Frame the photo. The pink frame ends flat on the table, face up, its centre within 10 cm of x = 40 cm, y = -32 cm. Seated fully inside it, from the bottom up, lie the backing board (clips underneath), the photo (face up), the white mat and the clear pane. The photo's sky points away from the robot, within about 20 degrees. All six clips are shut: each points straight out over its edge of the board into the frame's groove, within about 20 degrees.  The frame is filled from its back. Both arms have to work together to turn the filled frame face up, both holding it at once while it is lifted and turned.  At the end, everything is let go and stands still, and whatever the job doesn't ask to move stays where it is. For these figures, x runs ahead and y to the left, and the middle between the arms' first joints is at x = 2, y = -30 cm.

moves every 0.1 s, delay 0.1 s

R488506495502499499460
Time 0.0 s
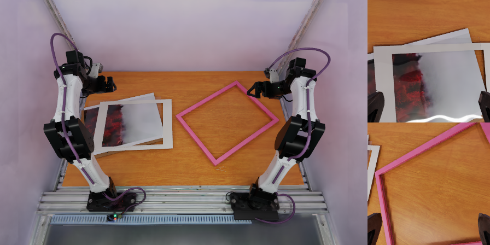C560 R582689397450578538587543525093 L413689403521586546597477498093

R475512489504497497460
R465516484506497495466
R472499492510497495490
R475491498514498495494
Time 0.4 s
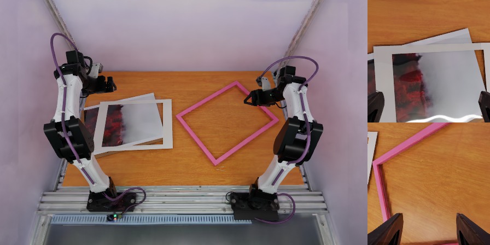C560 R574698391450580533586543527048 L413689403521586546597477498093

R476494500515499495500
R470505494513499494500
R475502497511499495500
R475498500513499495500
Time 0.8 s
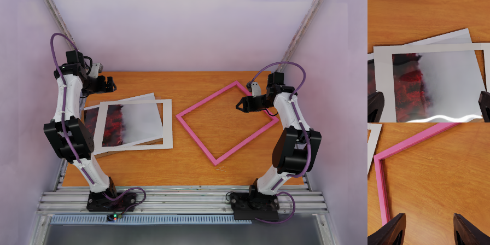C560 R565701387452580536586537534045 L413689403521586546597477498093

R476498501514500496500
R471505495513500495500
R476499498511499496500
R475498501513500496500
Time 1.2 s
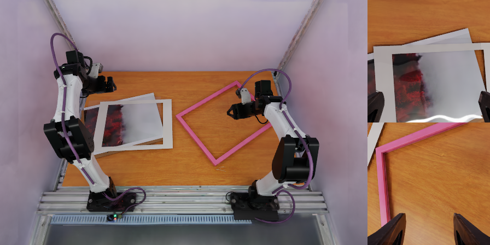C560 R555705382454580538586531539045 L413689403521586546597477498093

R475499502513500496500
R469505496513500496500
R475499499512500497500
R476498502513501498500
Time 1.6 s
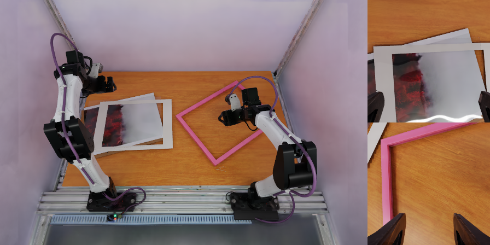C560 R546710378455580540586525545045 L413689403521586546597477498093

R476498503514501497500
R468502498514500497500
R474498500512500498500
R475497502513502499500
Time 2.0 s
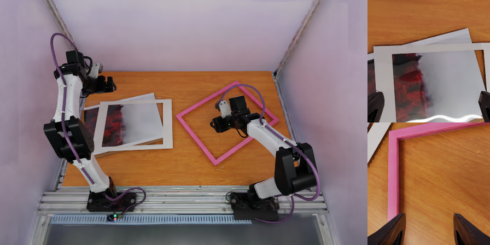C560 R536715373457580543584519551045 L413689403521586546597477498093

R475496504514502499500
R468501499514501498500
R473497501512501499500
R474499503512502499500
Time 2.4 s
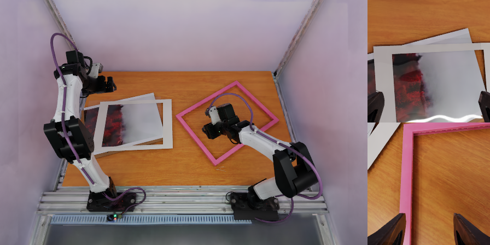C560 R527719369458578546582512555045 L413689403521586546597477498093

R474503504512503499500
R471510500511502498500
R475509500509502499500
R485509506509504500500
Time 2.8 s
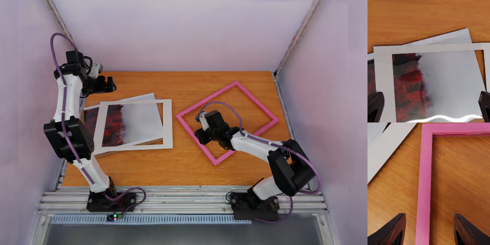C560 R518723366459577549581505559045 L413689403521586546597477498093

R492508511509505502500
R495510511508505502500
R495509509506503502500
R493504509506503503500
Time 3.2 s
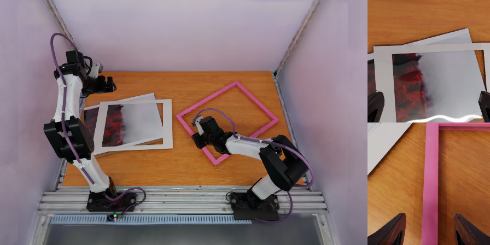C560 R516729365461576552581502558045 L413689403521586546597477498093

R493501510506503503500
R494501509506502503500
R495502507505502502500
R495502507505502502500
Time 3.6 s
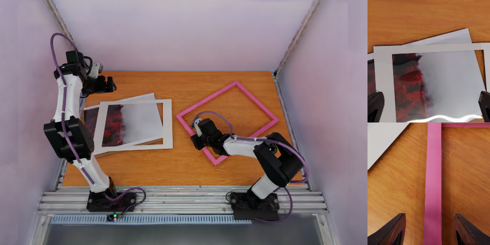C560 R515732366461575553581501558045 L413689403521586546597477498093

R495501507505502502500
R495499507505502502500
R497497507505503502500
R498495507504503502500
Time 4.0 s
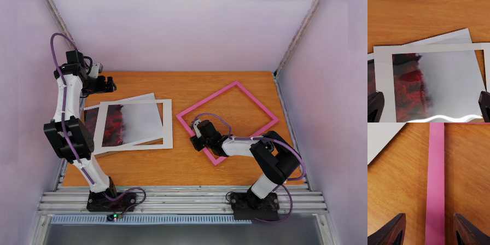C560 R514734365461575553581501559045 L413689403521586546597477498093

R498494507504503502500
R499495506504503502500
R499495506504502502500
R499496505503502502500
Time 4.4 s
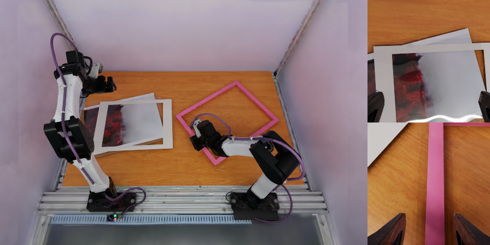C560 R514733366461574555582500558045 L413689403521586546597477498093

R499497504
R499498503
hold
hold
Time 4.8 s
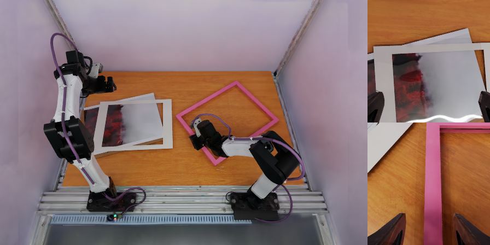C560 R514732367461572557582500557045 L413689403521586546597477498093

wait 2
R500507500
R500512500
R500516500
R500512499
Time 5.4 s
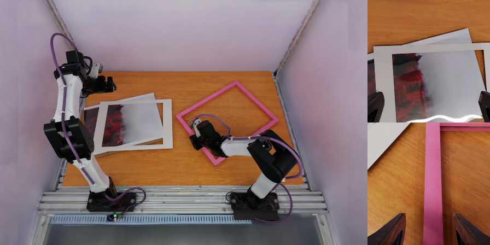C560 R514735367461573557583500556045 L413689403521586546597477498093

R500508500
R499505501
R499507500
R500508499
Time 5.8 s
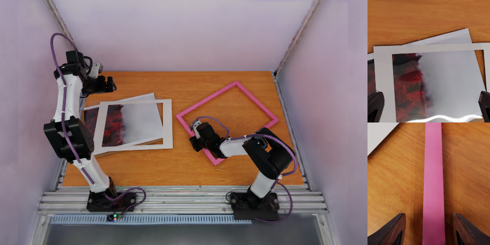C560 R514738367461573557583500557045 L413689403521586546597477498093

R500508499
R500507500
R500506500
R500504500
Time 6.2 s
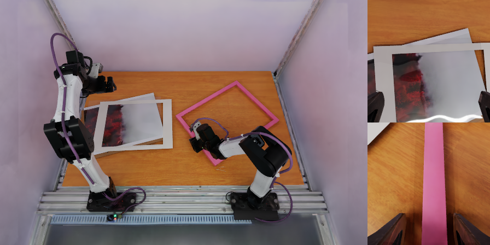C560 R514740367461573557583500557045 L413689403521586546597477498093

hold
R501502499
R502502498
R502502498
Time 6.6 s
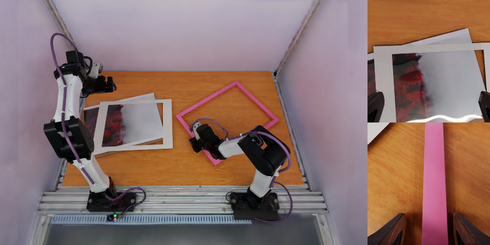C560 R513741368461572557583500556045 L413689403521586546597477498093

R501502498
R501502498
R501502498
R501502499
R501502498
R501502498
R501502498
R501502499
R501502499499500499460 L500500500500500500463
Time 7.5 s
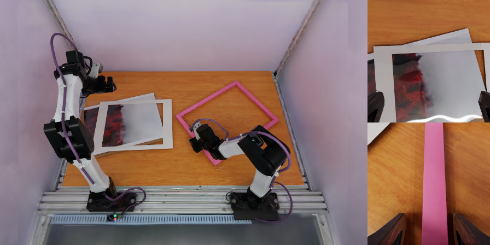C560 R513741368460572557583500556045 L413689403521586546597477498093

R501501498499500499460 L500500500500500500463
R501501498499500499472 L500500500500500500477
R501502498499499499481
R501502499499500499480
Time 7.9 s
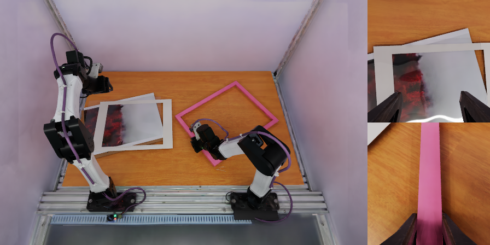C560 R513741368460571558583500556020 L413689403521586546597477498057

R501502498499500499480
R501502498
R501502499
R501502499
R501501499
R501494499498500501490 L515502495503505498500
R501486499497500503490 L529503490507510495500
R501486499497500503490 L528501490507510495500
R500472500494500508490 L534487492511512495500
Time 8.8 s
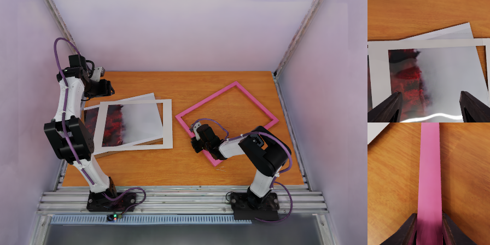C560 R514740367461573556582501557021 L415694400524587543597475497057

R499458505493502513490 L536477497516513495500
R498449508492503517490 L537480494516514494500
R497442510490505521490 L542484491515516493500
R497441510489506523490 L543485492516516493500
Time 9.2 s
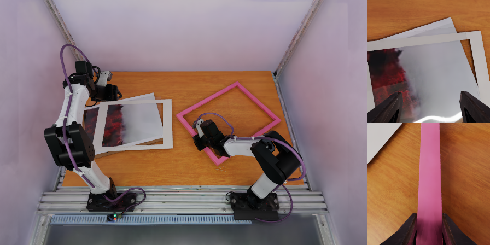C560 R516732366457574552582508556021 L424694397532583546595471487057

R497449508489506522490 L539486493515515493500
R499449507487507524490 L542485492515516493500
R499448507485508526490 L543483492516517492500
R497453506486508526490 L538484493515515493500
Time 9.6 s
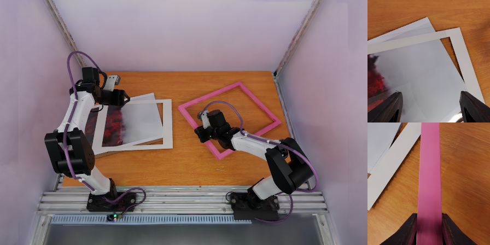C560 R517720369450571549582521553021 L434695394542577548591468473057

R498450506485510529490 L541485490515516492500
R498448505483510531490 L543484490516516492500
R496452504485509529490 L537485491515514493500
R498447507485510530490 L540484491515516492500
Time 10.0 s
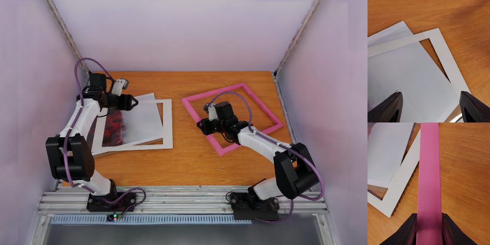C560 R520710372443567547581538544021 L444697391552570549585465460057

R499445506485510531490 L541483491516516491500
R498450506486508528490 L536484491515514492500
R501445508487509529490 L539485489515515492500
R503444508488510529490 L539483489516516492500
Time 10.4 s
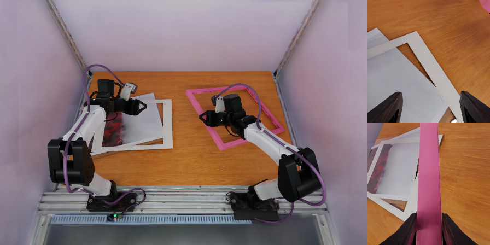C560 R522700375436560547577555533021 L454697388561563547578464448057

R503446507489509527490 L536483491515514492500
R505443509490510527490 L537484489514515492500
R507440512491510526490 L536484489514514492500
R509438513492511526490 L537484488514514491500
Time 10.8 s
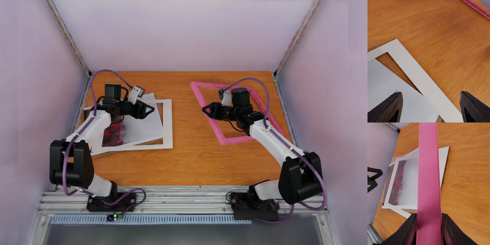C560 R525690378431553550569569522021 L464698385569556545569465437057

R511436514493512526490 L537484487514515491500
R512435514494511525490 L537483487514514491500
R512434514495511525490 L536482488514514491500
R508444510497508521490 L528484490511511492500
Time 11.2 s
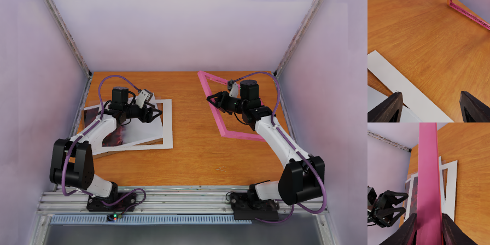C560 R529677383429544556558581510021 L473698382577549541559468426057

R509445510498508520490 L528485490510511492500
R510443511499508521490 L529487490510511492500
R514435515499509523490 L534491486510513492500
R512444512500507520490 L528493488508511493500
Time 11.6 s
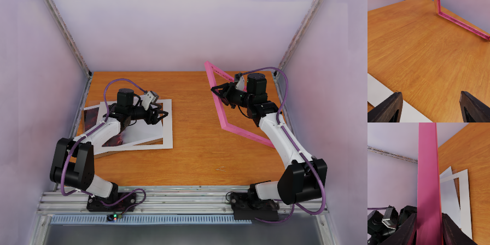C560 R532667387430537561548588502021 L481696379583541538551472419057

R512444514501507520490 L528495489507512493500
R513444516502507521490 L529497489507512492500
R514440518502507522490 L533499487508513492500
R517437522503507525490 L538500483509515492500
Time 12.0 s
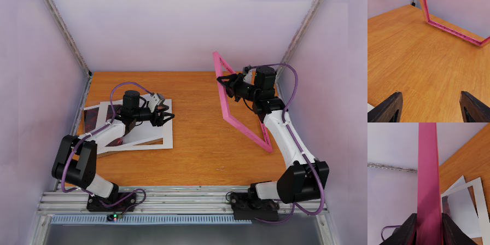C560 R537657391432529567535593496021 L489696377588535533542476413057

R517437522504506528490 L541498483510516491500
R513444518505503525490 L535495486510514492500
R511444516505500528490 L537495484510515491500
R510443516506497530490 L539496482511516491500
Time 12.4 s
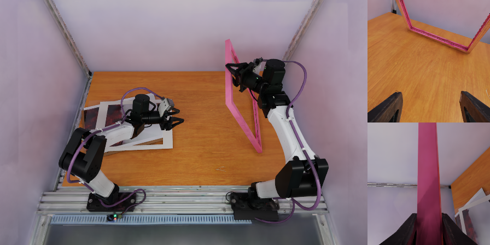C560 R544648399436517575518598493021 L500698373593528523529480406057

R506450510506495526490 L532495485509513492500
R503456507505494527490 L533496484509514492500
R500462503504493526490 L530491487510513492500
R500465502504493525490 L531491488510513491500
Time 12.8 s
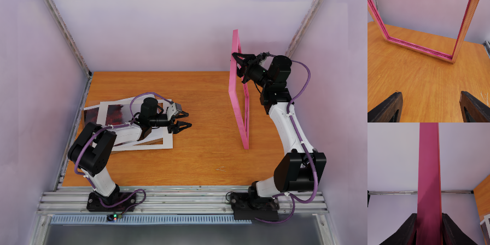C560 R548639404436501577498600496021 L509700369597522514517485403057

R500473500503494519490 L524489491508510493500
R501483498503495516490 L521486493508509493500
R500490497503496514490 L518484494508508493500
R500494497503496513490 L520486494508508493500
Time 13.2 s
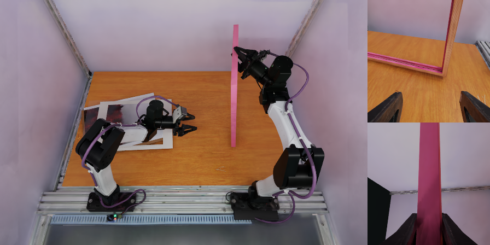C560 R548635406435490576482598498021 L515701366598517507509489401057

R500496498502497512490 L519490493506508494500
R500498499500497511490 L517491494506507495500
R500500500499497511490 L515490495505507495500
R500502500499497510490 L514489495505507496500
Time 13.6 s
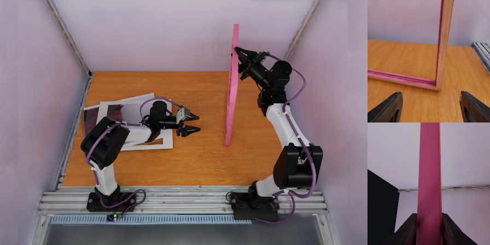C560 R548634405435483574476597501021 L519700365599514503504493400057

R500504501498497510490 L514490494505507496500
R500504502498498509490 L512491494505506496500
R500504502497498508490 L510492495504505497500
R500504502497498507490 L507493497503504497500
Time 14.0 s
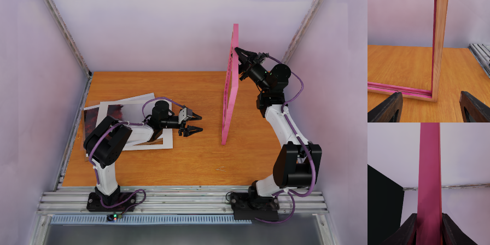C560 R548634405435479573472596503021 L521700364599512500500495400057

R501503503496499506490 L506492498503503498500
R501503503496499505490 L506492498503503498500
R501504503496499505490 L506492498503503498500
R501503503496499505490 L505494498502503498500
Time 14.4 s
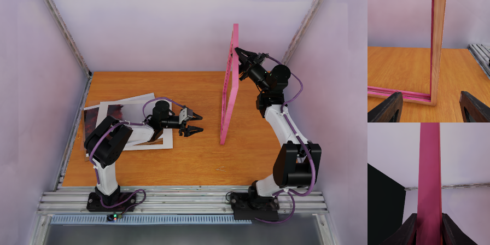C560 R548634405435478573470595503021 L522699364599511499499496400057

R500504502496499504490 L503498498
R500504501497499503490
R500505501497499502490
R500505501497499501490
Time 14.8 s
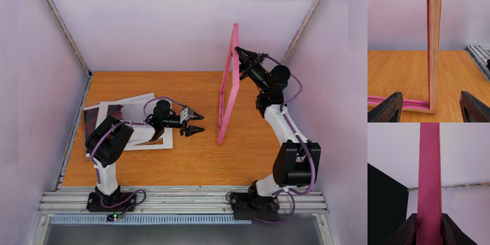C560 R548634405436476573468595502021 L523698363599510497497497400057

R499504501497499501490
R499504501497499501490
R499504501497499501490
R500504501497499501490 L515501500501502499500
R500504501497499501490 L530503499502504498500
R499504501497499501490 L529504499501504498500
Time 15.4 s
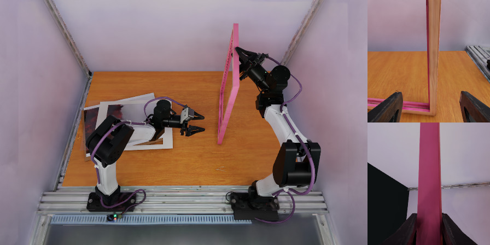C560 R548634405436476573467594502021 L525698363599509495495498400057

R499504501 L532506498500504499500
R499503501 L529504501500502499500
R500502501 L527501504
R500502501 L526503502
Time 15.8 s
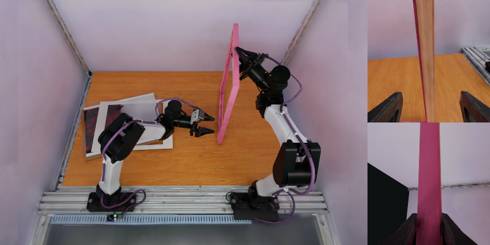C560 R548634405436476573467594502021 L536699361599507488488501401057

R500502501 L521504502498498500500
R500502501 L519503504498497501500
R500502501 L517503505498497501500
R500502501 L510503505498496501500
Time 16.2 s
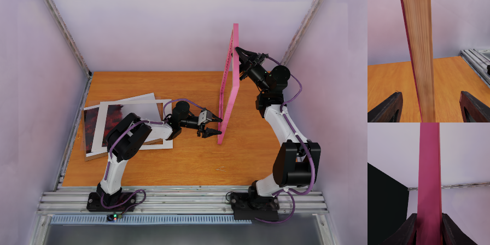C560 R548634405436476573467594502021 L543699360599506486486503401057

R500502501 L509504505497496502500
R500502501 L507506505496496502500
R500502501 L509506505497497502500
R500502501 L509506504496497502500
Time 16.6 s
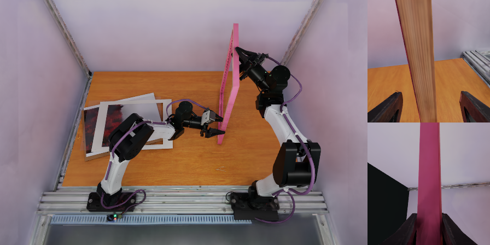C560 R548634405436476573467594502021 L546699360599505486486504401057

R500502501 L509507504496497502500
R500502501 L508506504496497503500
R500502501 L506506505496497503500
R500502501 L503506505496496503500
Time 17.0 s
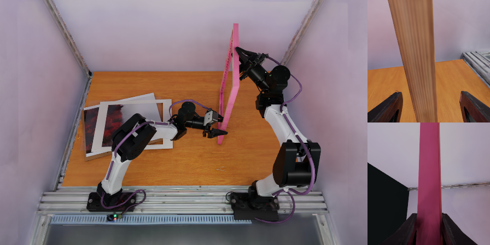C560 R548634405436476573467594502021 L549699360599505486486504401057

L501507505496496503500
L500508505496497503500
L500508504496497503500
L500508504496497503500
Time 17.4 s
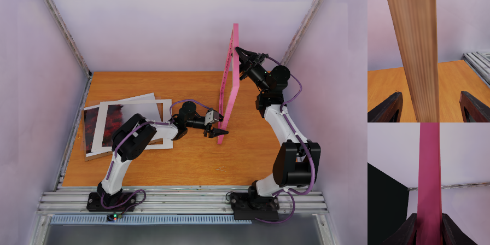C560 R548634405436476573467594502021 L550699360599505486486504401057

L500507504496497503500
L499506503497498502500
L499504501
L499502500
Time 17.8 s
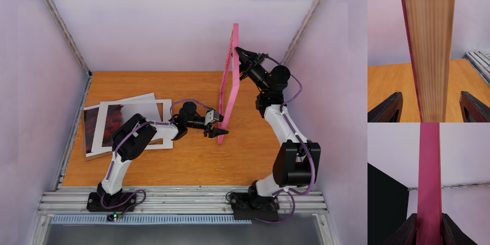C560 R548634405436476573467594502021 L550700361599507489489501401057

hold
hold
hold
L499501499500500500460
L499501499500500500460
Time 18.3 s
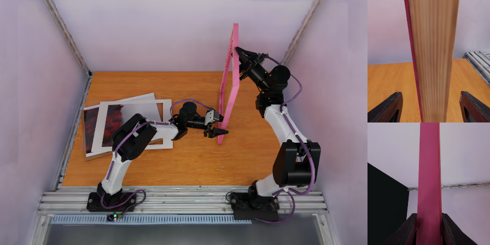C560 R548634405436476573467594502021 L550700361599507489489500401049

L499501499500500500474
L499501499501500500495
L499501500501500500495
L499501500501500500495
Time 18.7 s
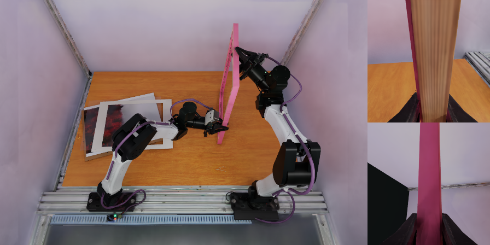C560 R548634405436476573467594502021 L550700361599507489489499401020

L499501499501500500505
L499501499
L499501500
hold
R500501500499500501540
R500501500499500501540
R500500500499501500540
R502484494508502498509 L501497500
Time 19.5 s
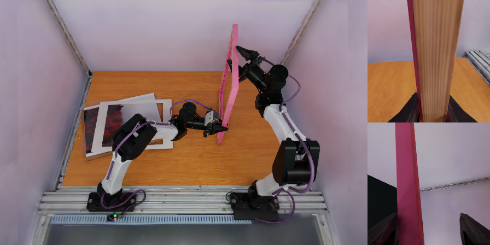C560 R548639407435482573465593491059 L549701361599508489489499401020

R502482493511503497505 L501497500
R502481493511503497500 L501497500
R502482493511503496500 L501497500
R502482494511503496500 L501497500
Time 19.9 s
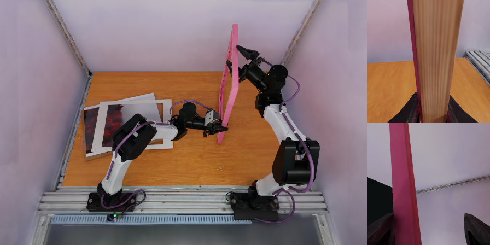C560 R548640407434483574463592489066 L549701361599508489489499401020

R502482494511503496500 L501497500
R502483493510506487500 L501497500
R502483492509508478500 L501497500
R502482490508510469500 L501497500
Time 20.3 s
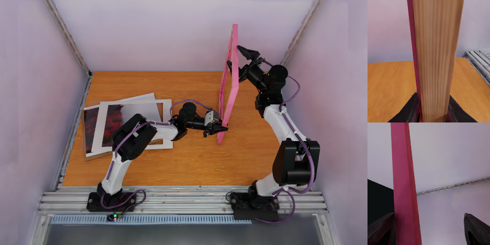C560 R549640407436484576464593489066 L549701361599508489489499401020

R501481490507511464500 L501497500
R500481489508511461500 L501497500
R499486488507510460500 L501497500
R499490488507510459500 L501497500
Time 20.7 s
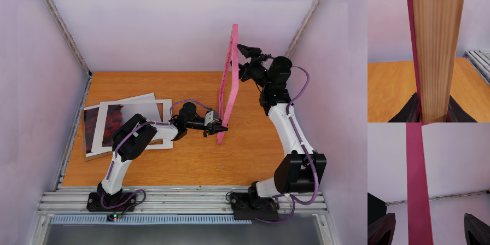C560 R549637405442501582488599491066 L549701361599508489489499401020

R501491488507510459500 L501497500
R501490487508509458500 L500497501
R502487486509508458500 L500498501
R503483487510507458500 L500497500
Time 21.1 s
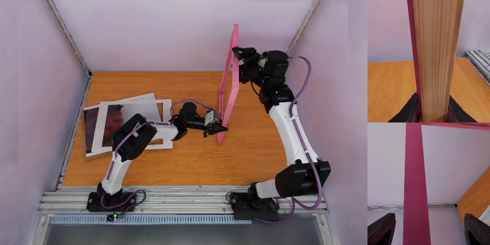C560 R548639402453520586519597488066 L549701361599508489489499401020

R501482486510506458500 L500498501
R499481486509504458500 L500498501
R498481486509503458500 L500498501
R500481488509503458500
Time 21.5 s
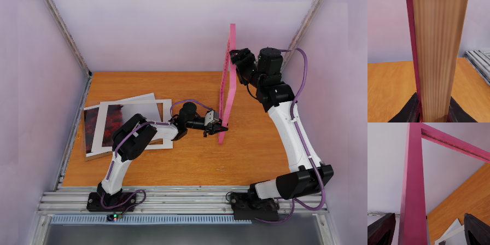C560 R548638398469532590549586486066 L549701361599508489489500401020

R500482490509502458500
R500483492508501458500
R499483494507500458500
R499484497506499458500
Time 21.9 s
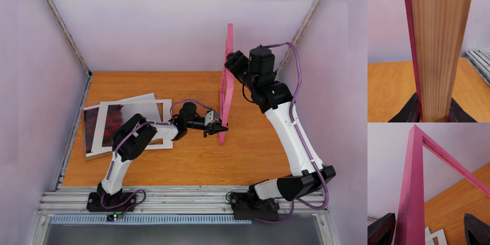C560 R548637394485538591575565485066 L549701361599508489489500401020

R498486499505499458500
R497488501503498459500
R497489502502498459500
R496491503500497458500
